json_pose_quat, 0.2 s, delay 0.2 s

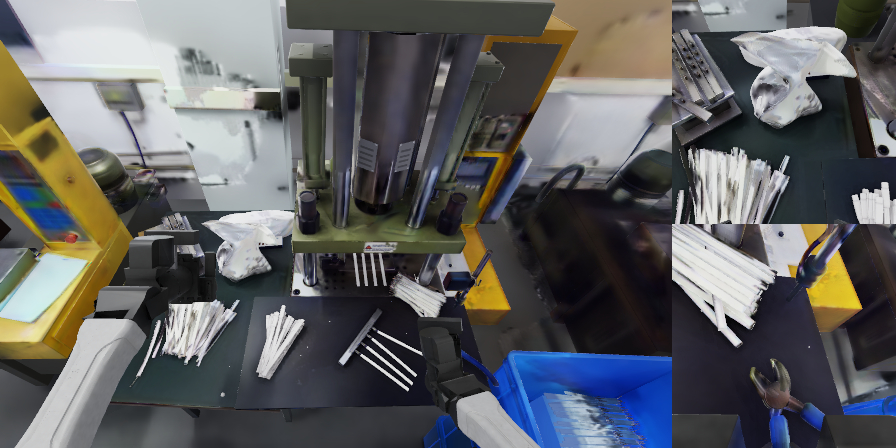R 244 -322 111, 67 -43 -61, -23 -89 38, 11. L 342 275 285, 74 -1 -67, -1 -100 1, 74. Camera -47 -7 909, 69 -4 -72, -2 -100 3
{"right": {"position": [0.244, -0.322, 0.111], "rotation": [0.228, 0.896, -0.032, 0.380], "gripper": 0.011}, "left": {"position": [0.342, 0.275, 0.285], "rotation": [0.005, 0.914, -0.003, 0.406], "gripper": 0.074}}

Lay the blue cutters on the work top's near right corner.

{"right": {"position": [0.252, -0.327, 0.097], "rotation": [0.236, 0.886, -0.052, 0.395], "gripper": 0.000}, "left": {"rotation": [0.005, 0.914, -0.003, 0.405]}}
